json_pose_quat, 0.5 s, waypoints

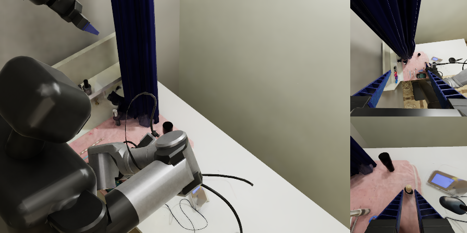R 374 -8 71, 77 0 -64, 0 -100 0, 32. L 344 219 539, 58 -9 -81, -15 -99 0, 103. Camera -113 -574 1208, 45 45 -77, 71 -70 0
{"right": {"position": [0.374, -0.008, 0.071], "rotation": [0.000, -0.905, 0.002, -0.426], "gripper": 0.032}, "left": {"position": [0.344, 0.219, 0.539], "rotation": [0.022, 0.948, -0.074, 0.309], "gripper": 0.103}}

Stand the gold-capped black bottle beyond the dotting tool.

{"right": {"position": [0.390, -0.007, 0.057], "rotation": [0.000, -0.905, -0.001, -0.425], "gripper": 0.033}}
